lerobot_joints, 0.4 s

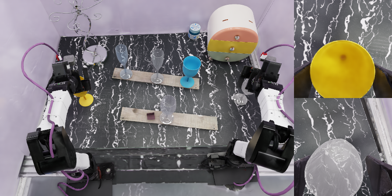R joints -25 70 46 -22 -1 0, 293 -438 126, 63 -29 -72, -41 -91 0, 90. L joints 7 80 57 -23 0 0, 364 349 135, 68 8 -72, 12 -99 0, 90. Camera -174 47 962, 47 -1 -88, -8 -100 -3
{"right_j1.pos": -24.9, "right_j2.pos": 69.7, "right_j3.pos": 46.1, "right_j4.pos": -22.4, "right_j5.pos": -0.8, "right_j6.pos": 0.0, "right_grip.pos": 99, "left_j1.pos": 6.6, "left_j2.pos": 79.9, "left_j3.pos": 57.2, "left_j4.pos": -23.3, "left_j5.pos": -0.1, "left_j6.pos": 0.2, "left_grip.pos": 99}

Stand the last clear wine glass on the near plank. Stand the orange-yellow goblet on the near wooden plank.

{"right_j1.pos": -24.9, "right_j2.pos": 69.8, "right_j3.pos": 46.1, "right_j4.pos": -22.3, "right_j5.pos": -0.8, "right_j6.pos": 0.2, "right_grip.pos": 61, "left_j1.pos": 6.6, "left_j2.pos": 79.9, "left_j3.pos": 57.1, "left_j4.pos": -23.2, "left_j5.pos": -0.1, "left_j6.pos": 0.2, "left_grip.pos": 75}
